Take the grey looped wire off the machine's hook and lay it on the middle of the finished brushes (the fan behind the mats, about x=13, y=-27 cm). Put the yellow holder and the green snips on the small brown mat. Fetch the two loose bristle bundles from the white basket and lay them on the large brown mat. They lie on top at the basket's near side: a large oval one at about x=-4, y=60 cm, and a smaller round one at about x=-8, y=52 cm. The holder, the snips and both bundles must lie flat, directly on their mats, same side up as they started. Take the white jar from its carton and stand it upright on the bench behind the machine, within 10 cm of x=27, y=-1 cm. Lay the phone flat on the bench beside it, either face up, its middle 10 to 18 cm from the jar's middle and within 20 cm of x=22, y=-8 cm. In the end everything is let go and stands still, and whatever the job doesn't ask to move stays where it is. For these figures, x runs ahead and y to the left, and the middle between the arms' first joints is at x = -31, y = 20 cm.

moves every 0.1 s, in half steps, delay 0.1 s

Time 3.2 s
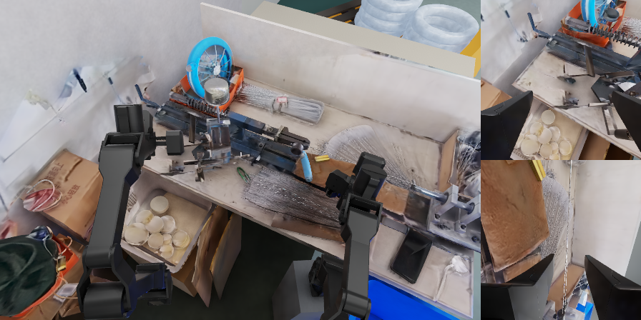C556 R593680362539544581520410539031 L445661374497568573600499505086

hold
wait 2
R506508525500498500500
R510516549502496500500
R514520551
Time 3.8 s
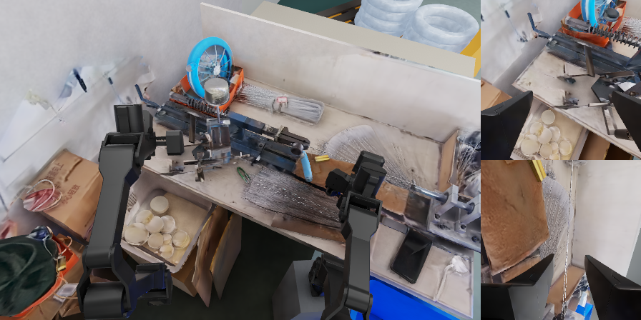C556 R594681367538544581520410539031 L445661374497568573600499505086

R514522545500498498500
R511518531
R508510523
R505504510
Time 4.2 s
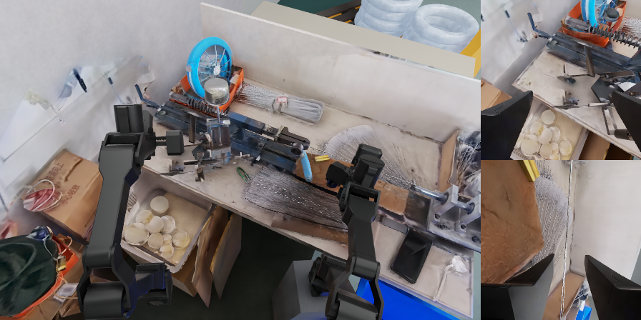C556 R597685374538543582519410539031 L445661374497568573600499505086

R502500504
R500500500500500500492
R500500500500498500492
R500500502500498500486
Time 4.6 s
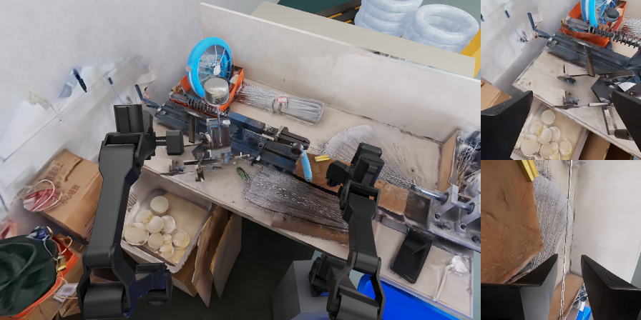C556 R597685374538543582519410539021 L445661374497568573600499505086

R500500500500500500487
R500502500500500500490
R500500500500500500496
hold
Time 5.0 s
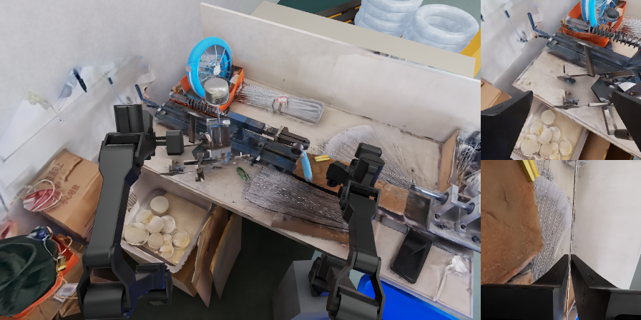C556 R597685374537543582519410539001 L445661374497568573600499505086

hold
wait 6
R500476500
R500450500
R509456515494502505499
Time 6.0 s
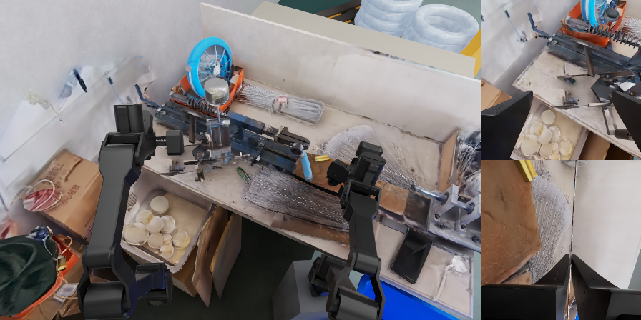C556 R597681374537543582519410539001 L445661374497568573600499505086

R516478527485504513499
R530514551474508524499
R541538568465512531499
R547558568461516535499
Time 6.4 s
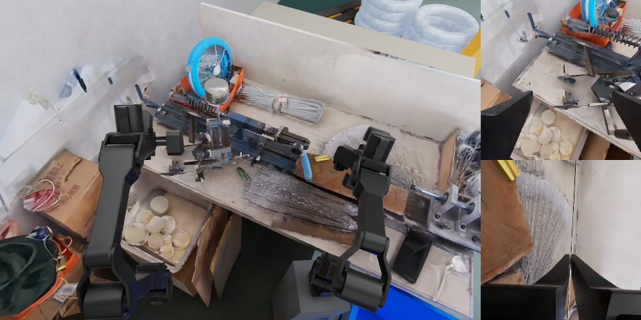C556 R603682384534561572534421552001 L445661374497568573600499505086

R545564564463520535499
R543568558463524537499
R544568556463528539499
R542564552461528539499
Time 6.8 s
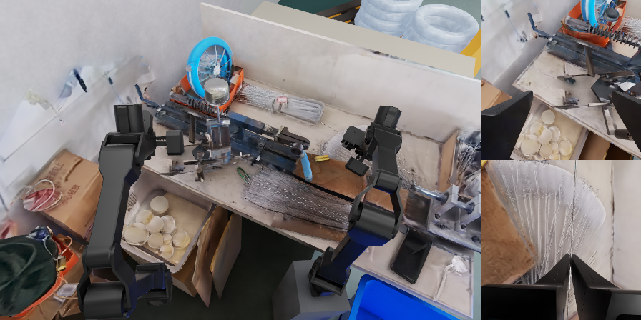C556 R612696396524585547560449561001 L445661374497568573600499505086

R540562551459528539499
R531554541467522529499
R521550532476518522499
R513542517487510511499
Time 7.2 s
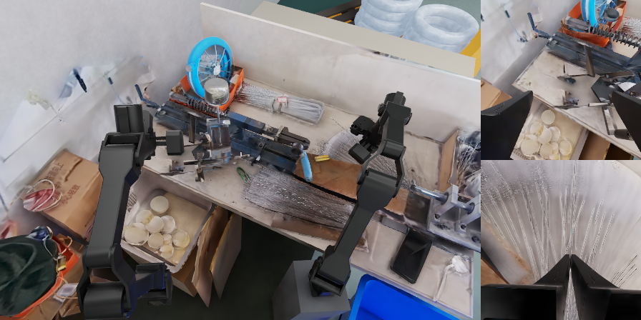C556 R619708404510597523578478559001 L445661374497568573600499505086

R505532506
R502518500
R498506500
hold
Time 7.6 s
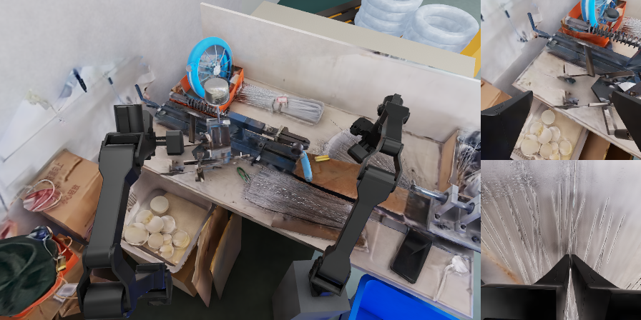C556 R619713405509598520579481558001 L445661374497568573600499505086

hold
hold
hold
R500500500500500500523
R502500500502500500523
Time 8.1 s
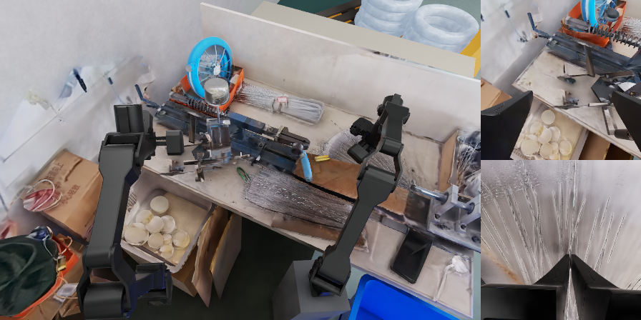C556 R619713405509598520579481558005 L445661374497568573600499505086

R502500500500500500519
hold
hold
hold
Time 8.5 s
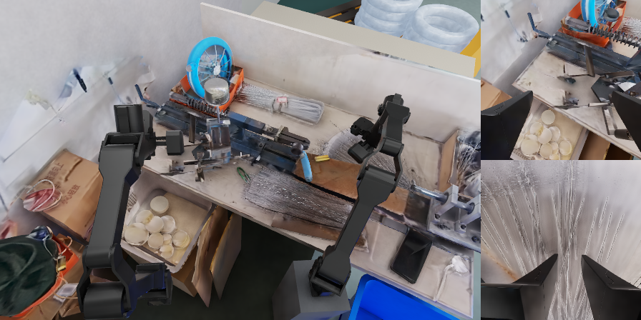C556 R619713405509597521579481558024 L445661374497568573600499505086

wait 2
R500478500
R500456498
R486450495502518502500
R473456490502538504500
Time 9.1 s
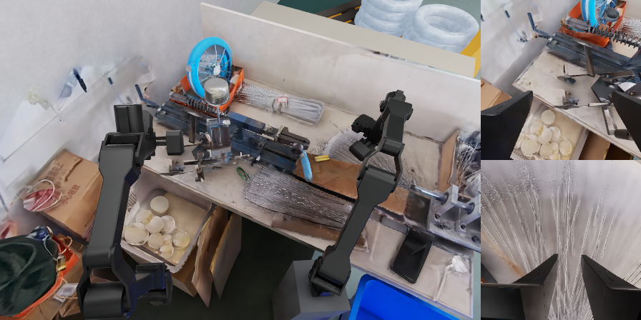C556 R619706404509597521581481556024 L445661374497568573600499505086

R457468484499560508510
R447472480499572510510
R444476477501578510506
R444476479503578508500
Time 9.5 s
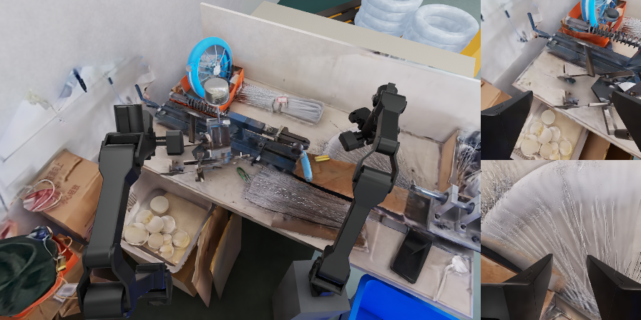C556 R610700401513598516598485512035 L445661374497568573600499505086

R442478479503576508500
R442480477501578508500
R440482477501576508500
R440482477503578508500
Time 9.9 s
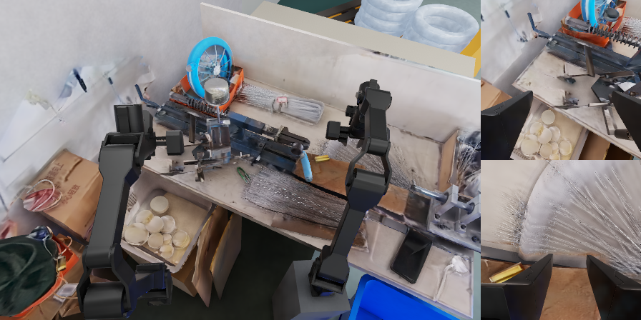C556 R599696397515598511591490460035 L445661374497568573600499505086

R440484477503578508500
R440484479503578508500
R444488479501578508500
R445488479501578508500
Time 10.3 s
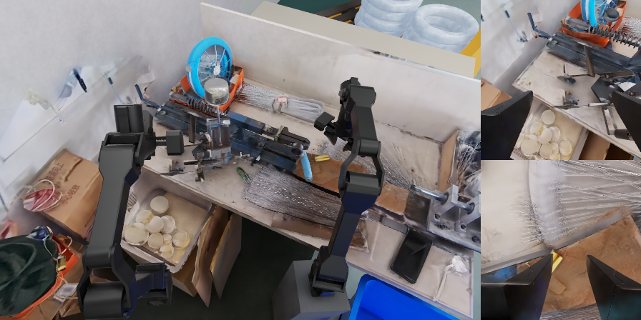C556 R587693392515599505558496419035 L445661374497568573600499505086

R451492484502570506500
R457496484502562504500
R477514490500538502500
R492528495500520500500
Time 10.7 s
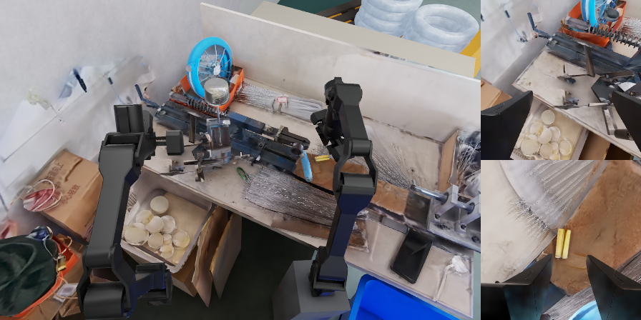C556 R579692388513599500519498402035 L445661374497568573600499505086

R500522500
R500508500
hold
hold
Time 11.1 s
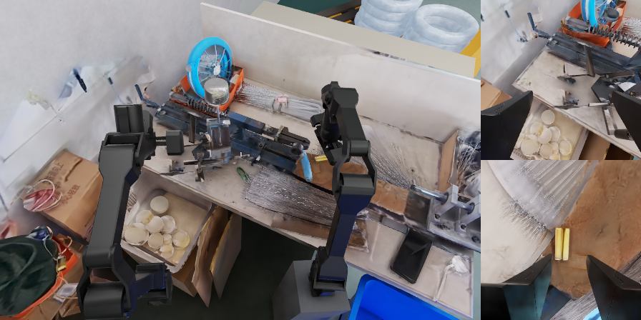C556 R579695388513599500518498402035 L445661374497568573600499505086

hold
R497522508500504500500
R491546515500508500500
R493558513500508500500
R497554508
R504538504
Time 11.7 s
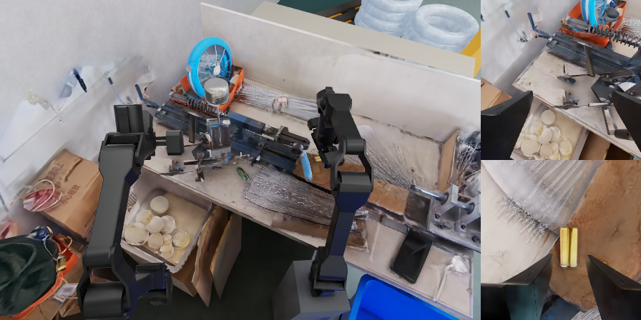C556 R578705390513599500513498401035 L445661374497568573600499505086

R502528500
R502514500
R500506500
R500502500500502500495
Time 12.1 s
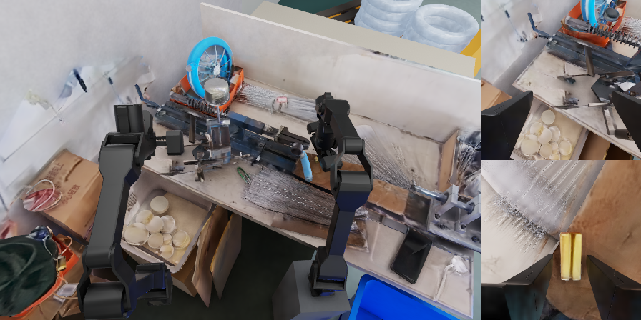C556 R578708391513599500513498401035 L445661374497568573600499505086

R500500498500502500495
R500500498500500500490
R500500500500500500490
R500500500500500500490
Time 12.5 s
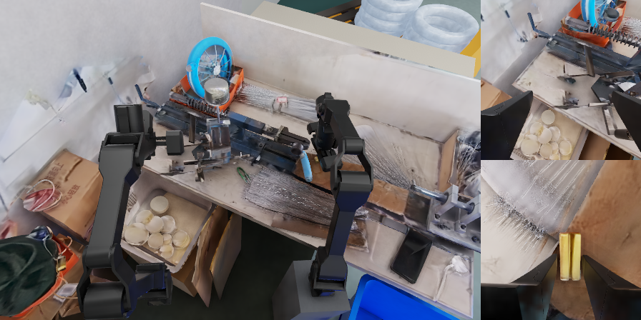C556 R578708391513599500513498401020 L445661374497568573600499505086

R500500500500500500490
R500502500500500500495
R500500500500500500491
R500500498500500500495
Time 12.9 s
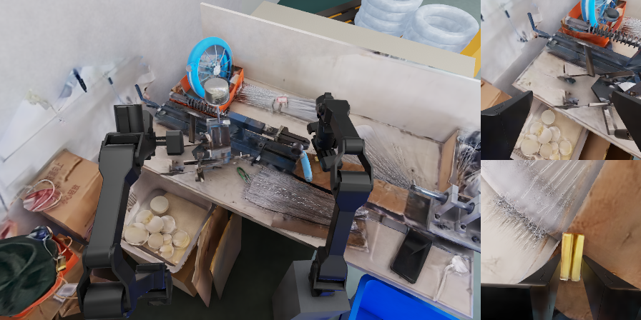C556 R578708391513599500513498401018 L445661374497568573600499505086

R500500500500500500495
R498502500500500500495
R500500502500500500505
hold
hold
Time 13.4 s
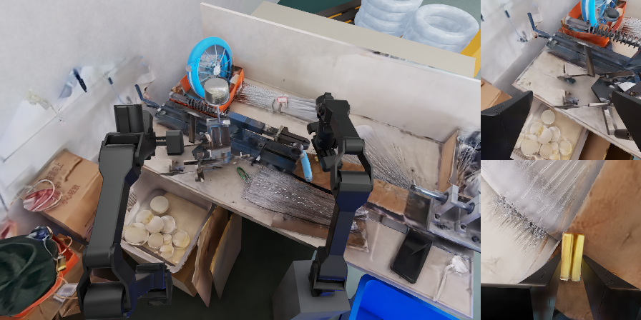C556 R578708391513599500513498401017 L445661374497568573600499505086

hold
hold
R504482498
R504464496
R532466481500498500500
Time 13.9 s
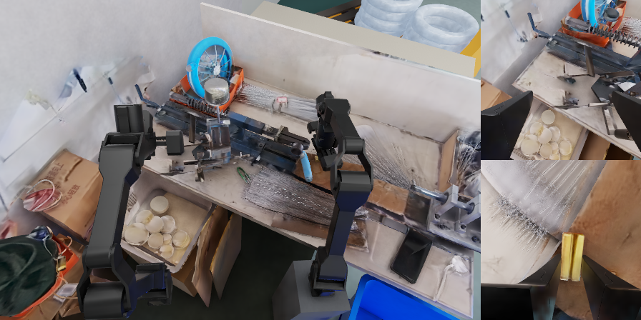C556 R578705391513599500513499401017 L445661374497568573600499505086

R559474463
R589486447500494500500
R599488438500492502500
R608494435500490502500
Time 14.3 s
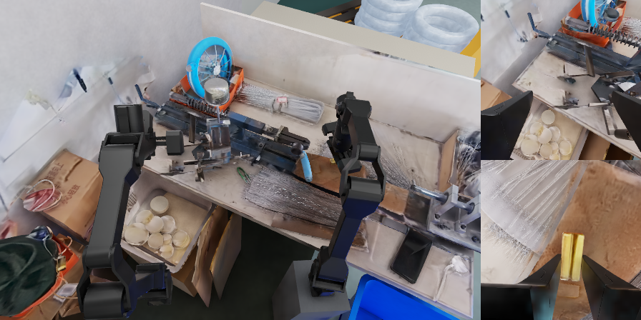C556 R594701381513599500516498401017 L445661374497568573600499505086

R606498434500490500500
R604508434500492500500
R602514436500492498500
R576524454500494498500
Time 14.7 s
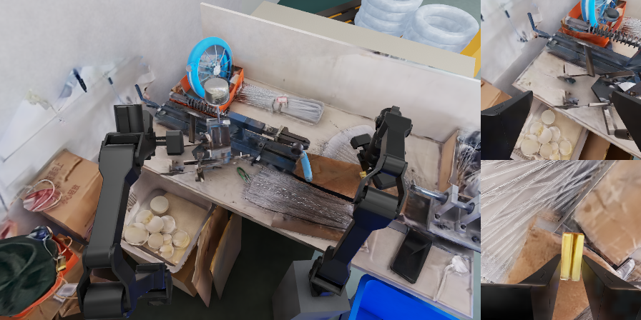C556 R616702367513599501522498402017 L445661374497568573600499505086

R549528470498494498500
R521530486
R506530495
R500518500
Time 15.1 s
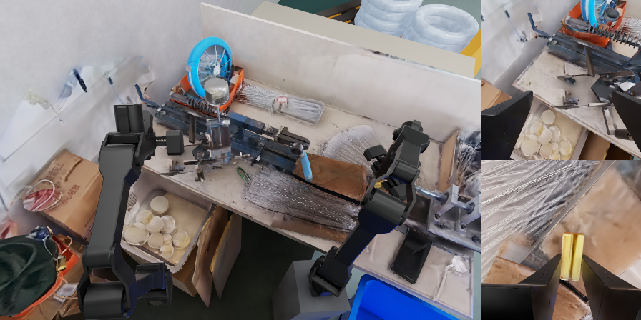C556 R622707364514599501525497403017 L445661374497568573600499505086

R500506500
hold
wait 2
R498500500500500502514
R500500500500500500514
